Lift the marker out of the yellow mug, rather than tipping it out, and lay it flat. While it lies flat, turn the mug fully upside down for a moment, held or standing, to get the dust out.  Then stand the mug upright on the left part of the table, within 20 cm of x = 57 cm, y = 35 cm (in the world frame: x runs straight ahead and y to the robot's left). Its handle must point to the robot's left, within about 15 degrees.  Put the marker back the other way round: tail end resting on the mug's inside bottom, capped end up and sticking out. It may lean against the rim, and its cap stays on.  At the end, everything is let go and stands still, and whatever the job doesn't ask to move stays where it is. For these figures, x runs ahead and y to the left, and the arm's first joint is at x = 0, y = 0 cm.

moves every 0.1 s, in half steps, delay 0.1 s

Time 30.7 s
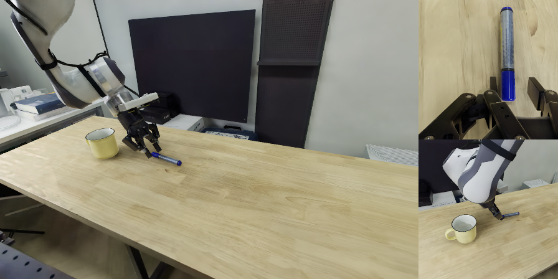C528 R449590401549581469449498414042e420452336

R500514508
R502514507
R502514507
R502514507
R500512508
R499508507
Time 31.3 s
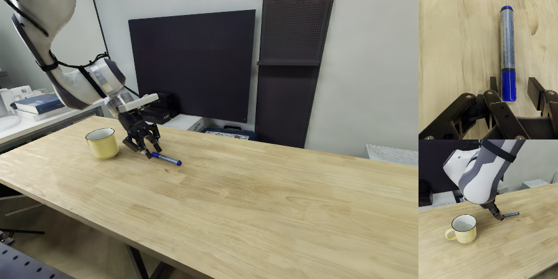C528 R449592401549581469447499415042e420453336

R497504506
R497502503
hold
hold
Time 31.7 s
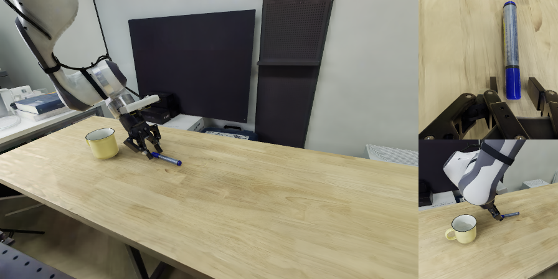C528 R449593402549582469447500415042e420454337

R500496497
R500496497
R500496497
R500496497
R500496497
R500496497
R500496497
R500496497499500499460
R500496497500500500460
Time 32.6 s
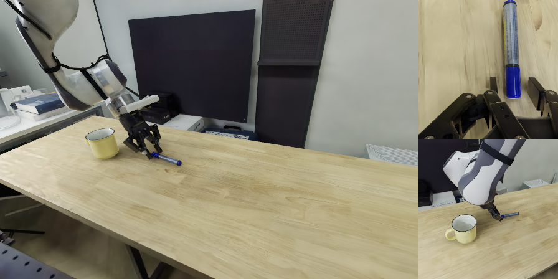C528 R449593402549582469447500415039e420454337

R500496497500500500462
R501496499500500500472
R501496499500500500482
R501496499500500500483
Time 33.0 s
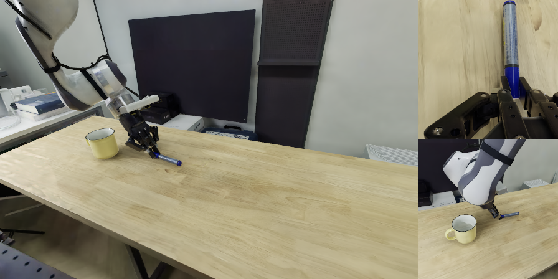C528 R449592402549582469447500415017e420453336

R501478499500500500483
R501462499
R499426499503514505490
R496394496508526512490
R488366492518552524490
R482348490527570532490
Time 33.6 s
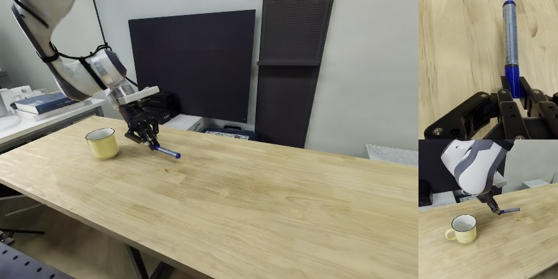C528 R449581404543584468439501421017e423447333

R472348489537586536490
R463354491542594534490
R445372496548598530490
R430388507554598524490
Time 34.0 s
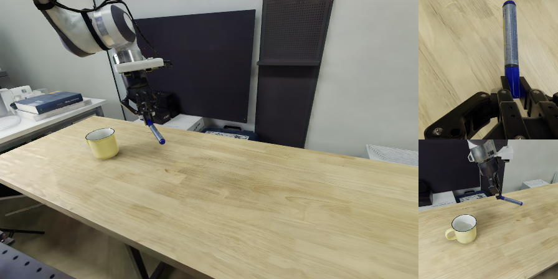C528 R446558407514595473410501457017e428431323

R414410515556598515490
R405424520557598508490
R395444524555594501490
R392458527552592498490
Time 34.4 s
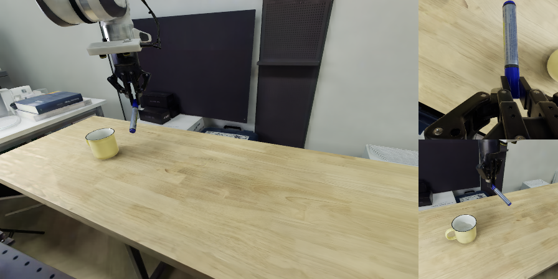C528 R434545413503600497400503505017e426420313

R393478530548584494490
R400490534545578489490
R414500536539566486490
R420506539533558487490
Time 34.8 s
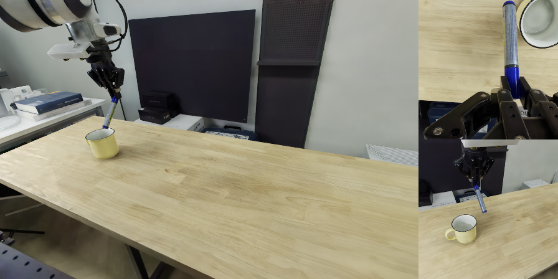C528 R417543418511598517410503544017e417415309

R441506536525544490490
R457510536519532493490
R481510534514518496490
R499508531510510498490
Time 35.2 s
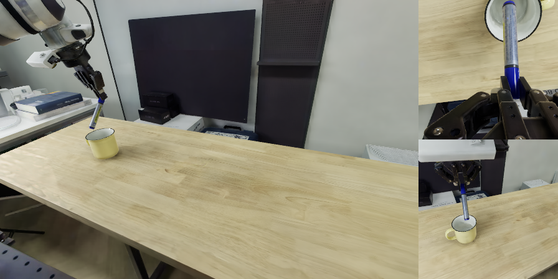C528 R407543420519596522420502561017e410416309

R509506529507504498490
R510506525507502498490
R507504522506502500490
R503506521
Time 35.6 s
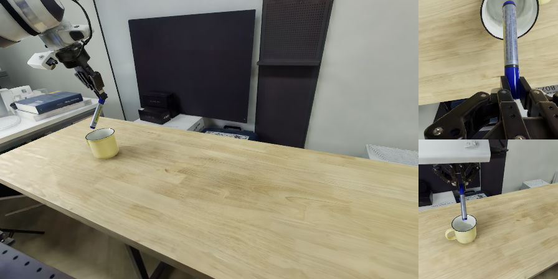C528 R408543421520595523422502562017e408417310

R500506518
R499506513
R499504507
hold
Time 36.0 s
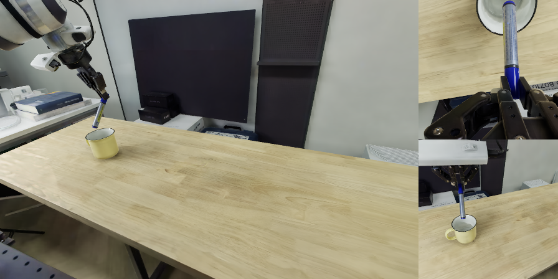C528 R408544423521595525422501562017e408418311

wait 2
R500498497
R498498496
R498498496
R498498496
R498498496
R498498496
R498498496
R498512493
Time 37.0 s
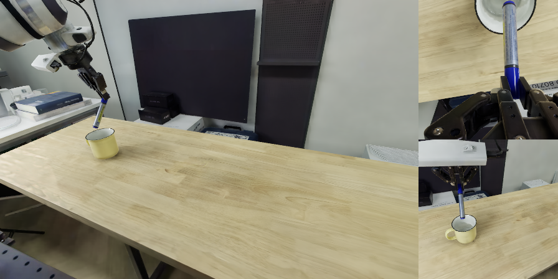C528 R408544424521595525422501563017e407418311

R498528490
R496562486
R496592483
R495608485
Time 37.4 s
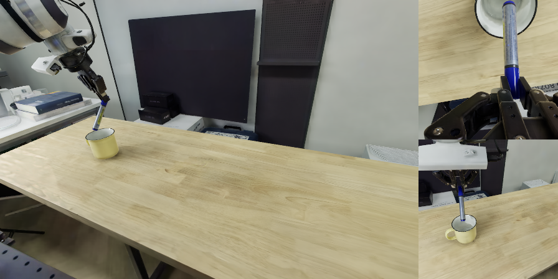C528 R408549422520595524422500563017e407420313

R497610489
R498592493
R500574497
R501550501
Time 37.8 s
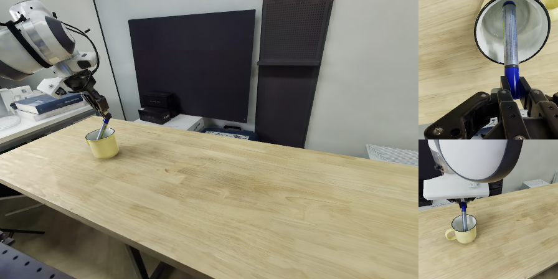C528 R406564419519595523423500563017e404425318

R503536505504496496490
R503520508504496496490
R503512508
R503508508
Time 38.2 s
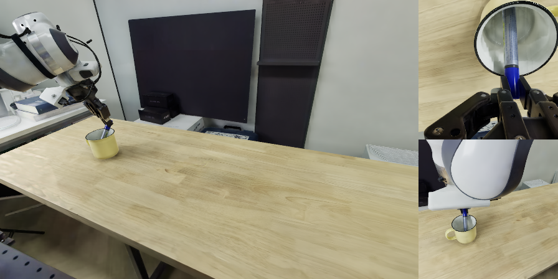C528 R406568419519595524422500563017e403428320

R503506508
R503506508
R503506508
R500506506
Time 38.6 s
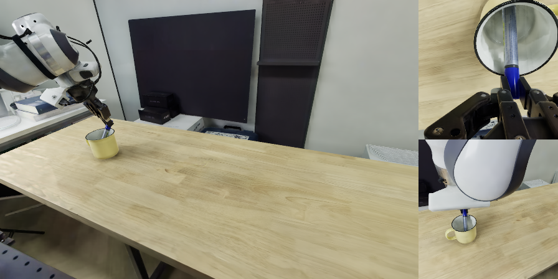C528 R407568420520595525422500562017e403428321

R500504503
hold
hold
hold
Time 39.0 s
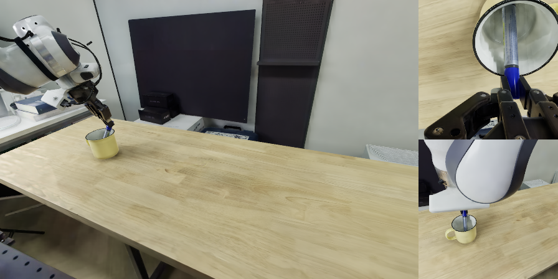C528 R407569420521595525421500562017e403429321

hold
R501498499500500500540
R501498499499500501540
R500498500499500501540
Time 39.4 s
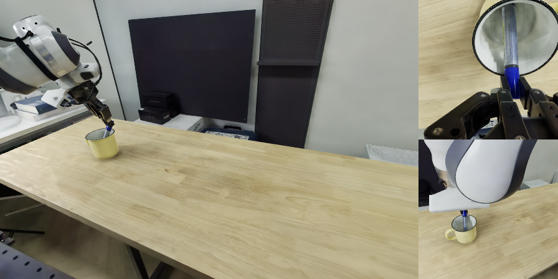C528 R407568420521594526421500562027e403429321

R499498499499500501540
R498486496499500501540
R497474495499500501540
R495444490499500501532
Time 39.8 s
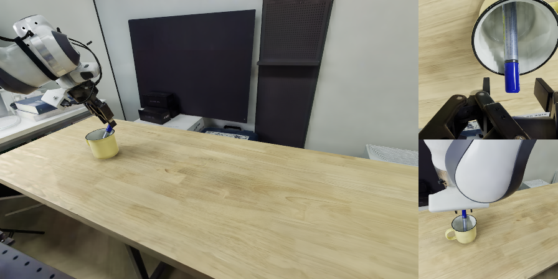C528 R407568421521594526421500562066e403428321

R492418485497500500522
R490398475497500500513
R488388465
R489404458494500500500
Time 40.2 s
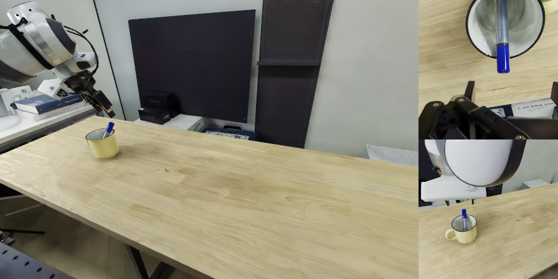C528 R406557423521594528422498562089e404424317

R492424455492500500500
R496454456492498500500
R496478462492498500500
R497492465492498500500
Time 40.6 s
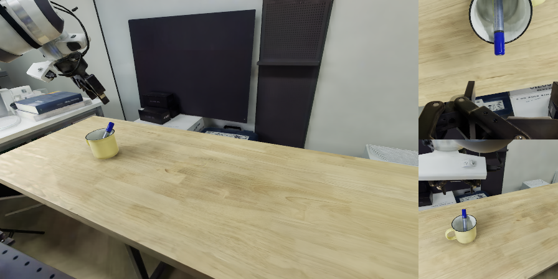C528 R405547421521594528422498562089e405418311

R497498468492498500500
R497498470492498500500
R497496473492500500500
R496494478493500502500
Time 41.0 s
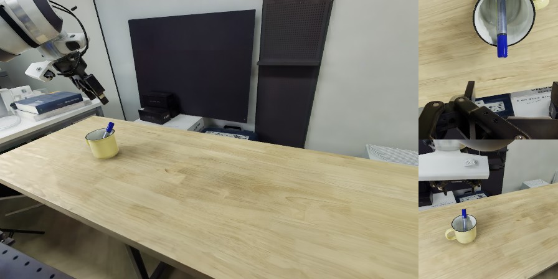C528 R405548419521594527422500562089e406418310

R498492485
R500494492
R501498496
hold
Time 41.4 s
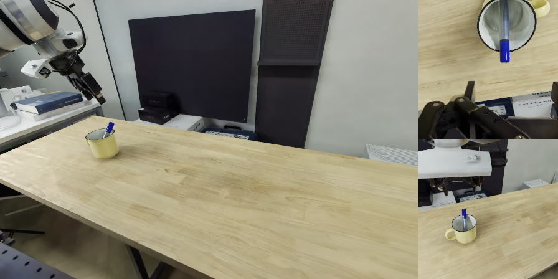C528 R404547417520595525422501562089e406416309

R503504503
R502504504
R502502504
R500502506
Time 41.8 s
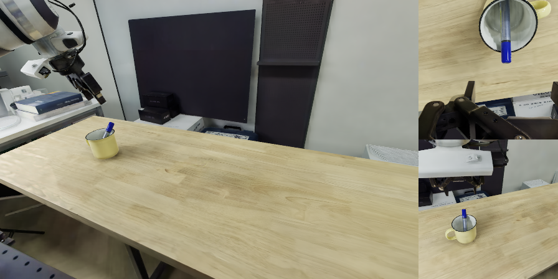C528 R405547417520595524422501562089e406416309

R499502504
R499502504
R499502504
R499502504
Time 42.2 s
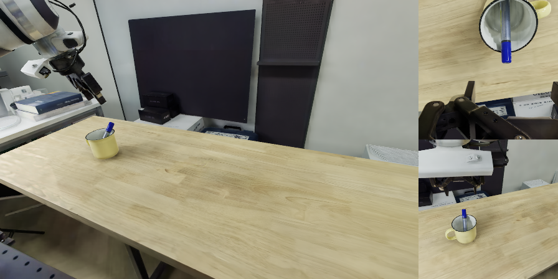C528 R405547417520595524422501562089e406416309

R499502504
R499502504
R499502504
R499502504
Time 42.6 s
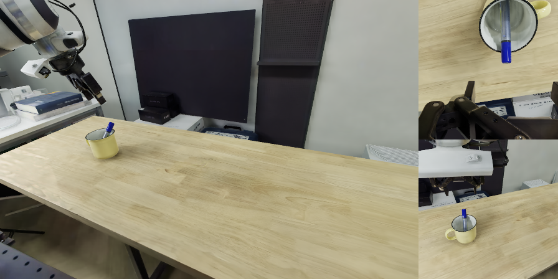C528 R405547417520595524422501562089e406416309

R499502504
R499502504
R499502504
R499502504
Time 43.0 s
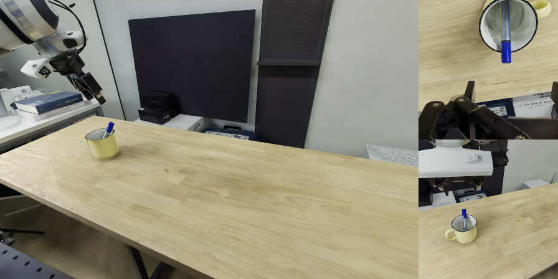C528 R405547417520595524422501562089e406416309

R499502504
R500502503
done
